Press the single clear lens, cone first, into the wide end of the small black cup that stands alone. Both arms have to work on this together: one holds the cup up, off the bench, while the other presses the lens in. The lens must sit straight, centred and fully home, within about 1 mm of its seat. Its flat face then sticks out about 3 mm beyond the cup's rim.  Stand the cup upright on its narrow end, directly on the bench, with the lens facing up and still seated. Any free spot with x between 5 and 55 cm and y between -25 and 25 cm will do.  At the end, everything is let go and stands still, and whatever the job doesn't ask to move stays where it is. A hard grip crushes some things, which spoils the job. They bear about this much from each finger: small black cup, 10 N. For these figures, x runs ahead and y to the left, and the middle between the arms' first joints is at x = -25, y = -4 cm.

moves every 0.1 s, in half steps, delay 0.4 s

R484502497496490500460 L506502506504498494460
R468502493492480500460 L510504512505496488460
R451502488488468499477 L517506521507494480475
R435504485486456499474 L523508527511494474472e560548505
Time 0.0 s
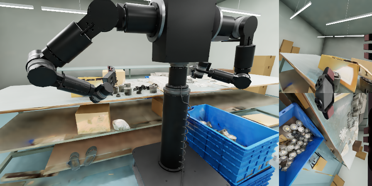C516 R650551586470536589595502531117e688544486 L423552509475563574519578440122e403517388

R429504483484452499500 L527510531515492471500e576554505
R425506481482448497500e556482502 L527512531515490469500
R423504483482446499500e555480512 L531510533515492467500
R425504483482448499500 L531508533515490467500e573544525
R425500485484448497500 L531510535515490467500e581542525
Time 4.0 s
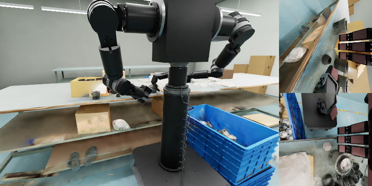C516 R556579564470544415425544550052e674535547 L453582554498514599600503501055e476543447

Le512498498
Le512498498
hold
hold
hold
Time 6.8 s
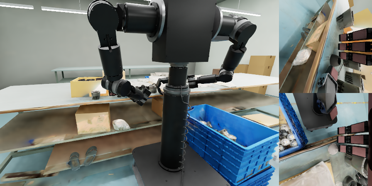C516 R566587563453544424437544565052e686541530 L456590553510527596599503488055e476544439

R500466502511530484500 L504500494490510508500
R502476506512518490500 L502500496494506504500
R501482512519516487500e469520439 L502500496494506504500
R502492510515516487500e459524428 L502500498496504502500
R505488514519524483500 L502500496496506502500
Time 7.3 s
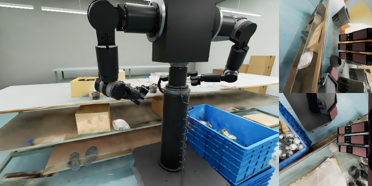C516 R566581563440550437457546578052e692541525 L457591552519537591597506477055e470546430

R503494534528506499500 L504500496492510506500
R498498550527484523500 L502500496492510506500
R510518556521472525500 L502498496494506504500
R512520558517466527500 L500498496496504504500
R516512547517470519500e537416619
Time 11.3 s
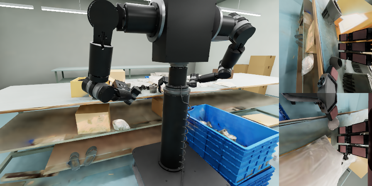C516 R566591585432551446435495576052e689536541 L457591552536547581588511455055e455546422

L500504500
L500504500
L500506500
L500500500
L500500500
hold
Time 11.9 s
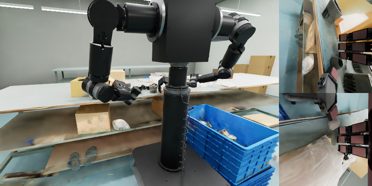C516 R566591585432551446436495576052e688536541 L457592552536547581588511455055e455546422

L500500500
L500498498
L500498498
R500502500500500500491 L500500500500500500494
R498504500500500500491 L500500500500500500494
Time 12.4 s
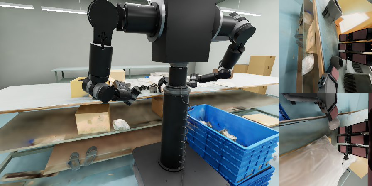C516 R566591585432551446436495576052e688536541 L457592552536547581588511455055e455546422

R498504502500500500493 L500500500500500500495
R498504502500500500492 L500500500500500500494
R500504502500500500492 L500500500500500500495
R500502500500500500492 L500500500500500500495
hold
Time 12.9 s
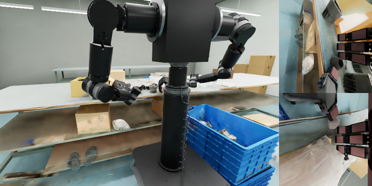C516 R565592585432550446435495576039e688536541 L457592552536547581588511455046e455546422

hold
hold
R500486500 L500484500
R500470500 L500470500
R502444500 L500446500
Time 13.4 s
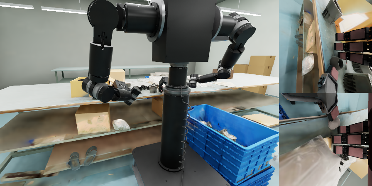C516 R565592585432550446435495576027e688536541 L457592552536547581588511455038e455546421

R502422500 L500422500
R502416502e540484508 L500416498
R502416502e536482510 L500416498
R500452502 L498454498
R500490502 L498492498
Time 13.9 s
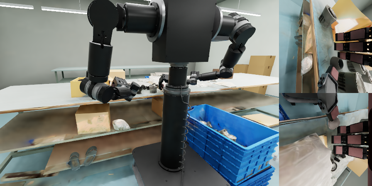C516 R565583585432550446436495576026e693534543 L457582552535548580588511454038e455546418

hold
hold
R500492498494500502500 L522498501
R498486498490500504500 L544498502
R498480498482500509500 L572496507500504500500
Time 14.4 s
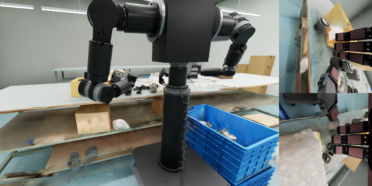C516 R565570585432550446436495576026e699531545 L457569551535547581588511455038e459545413

R498474496476500511500 L593496510500510500500
R498470496474500511500 L587498516500528498500
R498468494473500513500 L573502521500544500500
R500470496471500513500 L559502522500546502500
R502470496471500513500 L557502524500546502500
R502470496473500515500 L555502524502546500500
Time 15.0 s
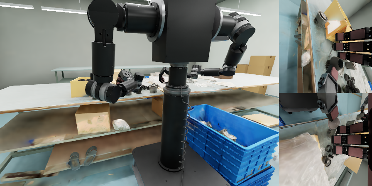C516 R565565584429536439435503576026e699531545 L474569553542547578585511448038e463545416

R504472496471498515500 L555502524502546502500
R504474496471498513500 L555504526500546504500
R504474498473498513500 L553502528500546504500
R504474496473496513500 L553502526502546504500
R502474496473498513500 L555502528504546504500e479478583
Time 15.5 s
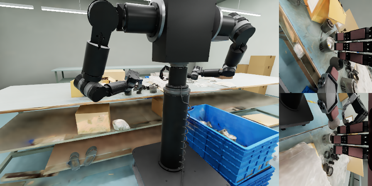C516 R565556582427507432433516573026e698532543 L493570559573546551553510416038e441545425

R502476498471498513500 L564526535504534504500
R504476496471496513500 L578558543502526504500
R502476496473496513500 L559570532502512504500
R502478498473494513500 L535572521
R502480498471494513500 L518560509
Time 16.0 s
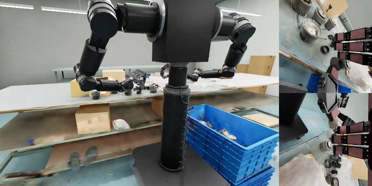C516 R566549581430478432429526565027e697533542 L509571566587546516513510401038e426539448

R500480498471496513500e484510489 L506546502
R498482498473494513500 L500530500
R496482498472494511500 L500518500
R494482498470494511500 L500510500
R494484498470492511500 L502506500
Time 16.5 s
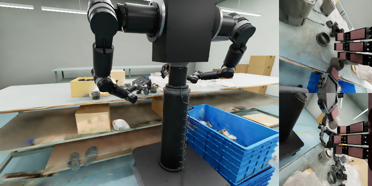C516 R567542580438450439422534552027e694534541 L520588572588547510505511401038e448542457

R492484498470492509500
R490484500472494509500
R488486501472494511500 L500500500498500500520
R486488499470492511500 L500500500498500500520
R482488499470492509500 L500500500500500500505
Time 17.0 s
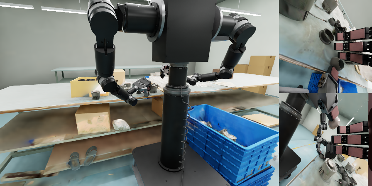C516 R566537580450426455414538534027e689536540 L520592572588547510505511401038e453542458

R482488501470492507500
R480490501470492507500 L500492500
R476490501470492509500 L500484500
R474490501470492507500 L496468498
R472490503470492507500 L492454496
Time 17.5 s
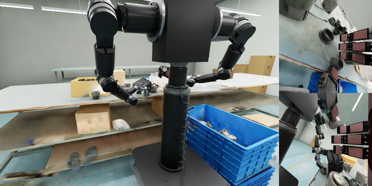C516 R562533580460411476409537517027e685538539 L520592572588547509505511401057e452542457

R470490503470492507500 L472436491
R468494501470492505500 L453422486
R466494501470492507500e469508487 L443410484502498504500
R462492504470492507500e467508487 L441402484502496508500e405478474
R460494506470494505500 L452394494501492514500e425478485
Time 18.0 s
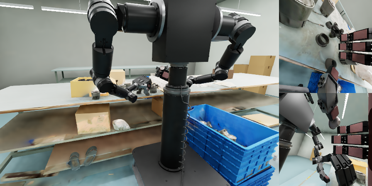C516 R556530581467406499406533501027e679539538 L519583571588547509505510401057e445542454

R460494504470494505500 L468386503501490520500
R458494504470492505500 L474380509503488522500
R456494504470492505500 L476382509503486522500
R454496504470494505500 L476382509503486524500
R452496506470494505500 L478380509503488524500
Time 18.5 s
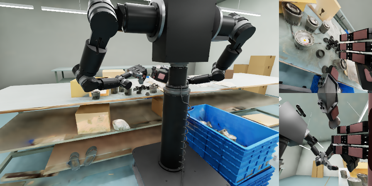C516 R546529583472407525404525485027e672540537 L506557569583555513509511401057e426539448

R450496506468492503500 L480378511503488524500e555496562
R450496504468494503500 L483378513503486524500e581498573
R448496504470494503500 L535404519501490512500
R446498506470494503500 L570426535505494514500
R452496506474496503500 L581466531502498508500e626494543
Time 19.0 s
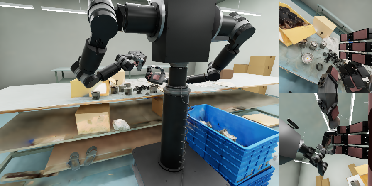C516 R533528585474418551405513473027e662539538 L498526572564573524518516403057e427536458

R458496506476496503500 L581496527e634508500
R468498503482496503500 L569508519
R476498501488498502500 L553506514
R484498501492498500500 L532504509e593500472
R490498500494498500500e495494512 L522504503e561498481
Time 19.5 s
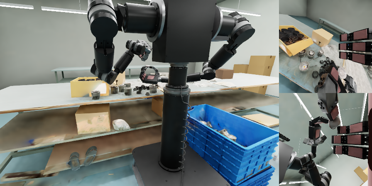C516 R519528587473437573406500465027e653537539 L513508580552580530523521405057e457534474

R496500502 L510502500
hold
hold
hold
L492508506498500500506
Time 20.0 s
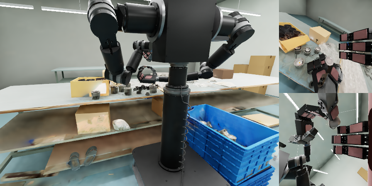C516 R515527587472442577407497464027e649536541 L521509582552580530523520405057e477534471

L487514513496500500506
L479524519496498500500
L475532525494498500500
L481534517
L488530508
L494526502
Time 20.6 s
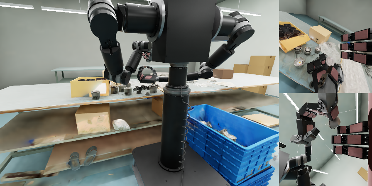C516 R515527587472442577407497464027e649535541 L519511584553580528523518404063e475534471

L496518500
L498512500e514502489
L498508498e518500491
L502504498
hold
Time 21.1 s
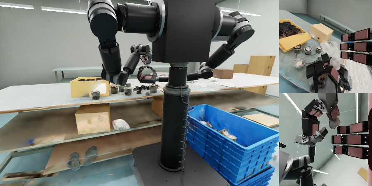C516 R515527587472442577407497464027e649535541 L515519587552581527524516404063e472535470

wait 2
L498502500
L498504500
L498504500
L498506502
L500506502
L500506500
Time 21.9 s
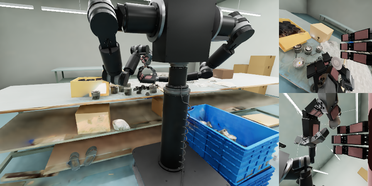C516 R515527587472442577407497464026e649535541 L515520587552581527524516404063e474536468

L498504500e512500496
L498504500e514500495
L500504500
L500502502
L500502504
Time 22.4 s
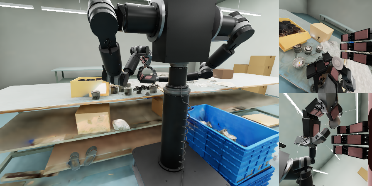C516 R515527587472442577407497464026e649535541 L515522587552581527524516404063e473536468

L498500504
L498500504
hold
hold
hold
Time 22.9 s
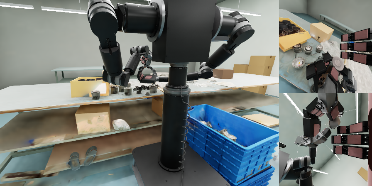C516 R515527587472442577407497464026e649535541 L515522588552581527524516404063e475536467

hold
hold
L500500502498500500471
L500502504498500500471
hold
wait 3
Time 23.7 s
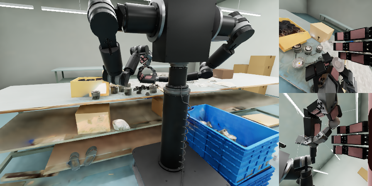C516 R515527587472442577407497464026e649535541 L514523588552581526524516404035e475536468

hold
R500500498502500500529
R500500498502500500529
R500500500500500500507
hold
hold
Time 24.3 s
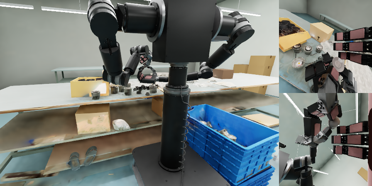C516 R515527587472442577407497464037e649535541 L514523589552581526524516404034e475536468

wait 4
L500488500
L500476500
L500458500
L498444500
R506500498510502498500 L496448490
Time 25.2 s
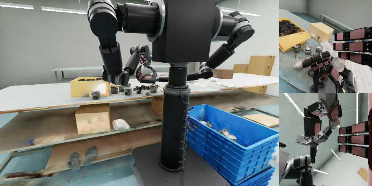C516 R515527587472442576407497464054e649535541 L515522589552581526524515404034e475535469

R514500497522504495500 L493456480
R526502497536508493500 L493468478
R534502495548512490500 L495478480
R536506496552514488500 L495486486e480502505
R536508496555514486500 L498492492e474502507
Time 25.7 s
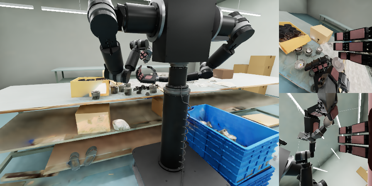C516 R516527587472437573406501465054e649536540 L514511587552581526524515404034e476532474

R534510495557514484500 L496496498
R532510495557516484500
R526510495555516482500
R522514495555516482500
R520516493555518482500
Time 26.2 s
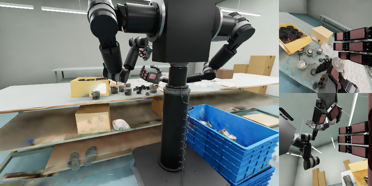C516 R524528584469412537405526483054e655538538 L513506583552581526524515404034e474532475

R516518491553518480500e519510477 Le484500505
R512520490553516480500 Le482500505
R508522492553518478500
R504526490553518476500
R499530488553516476500
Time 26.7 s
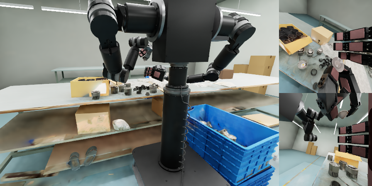C516 R530532582454412491412544519054e660540535 L513506583553581526524515404034e473532476

R495532486551514474500
R493534486551514472500
R489538486551514472500
R487542485551512472500
R485546485551510470500 Le486500503
